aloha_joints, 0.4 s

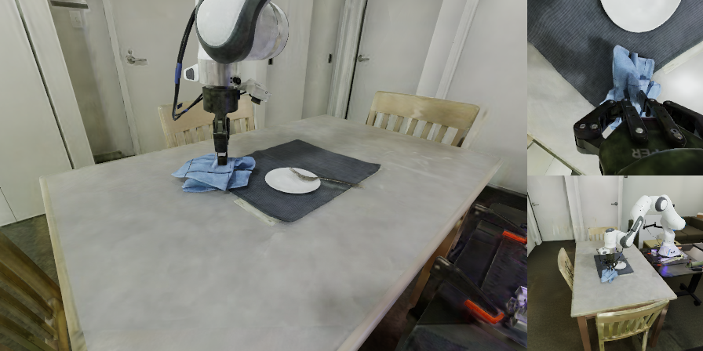R joints 17 41 2 -95 -1 137 -36, 647 223 70, 0 0 -100, -81 59 0, 22. Camera 160 525 314, 66 -59 -45, -65 -76 3
[0.302, 0.707, 0.032, -1.665, -0.019, 2.396, -0.630, 0.25]

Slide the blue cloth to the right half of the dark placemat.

[0.263, 0.731, 0.032, -1.625, -0.017, 2.380, -0.671, 0.00]
